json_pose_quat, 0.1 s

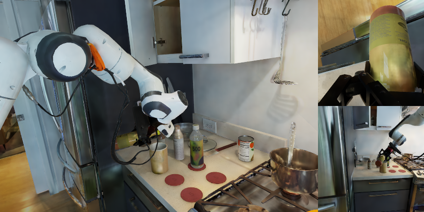R 630 120 180, -9 79 -61, 46 58 67, 63. Camera -1 -569 565, 75 62 -25, 62 -78 -9
{"arm": {"position": [0.630, 0.120, 0.180], "rotation": [0.143, -0.196, -0.876, -0.416], "gripper": 0.063}}

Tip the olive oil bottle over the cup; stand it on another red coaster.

{"arm": {"position": [0.615, 0.097, 0.174], "rotation": [0.056, -0.159, -0.934, -0.314], "gripper": 0.022}}
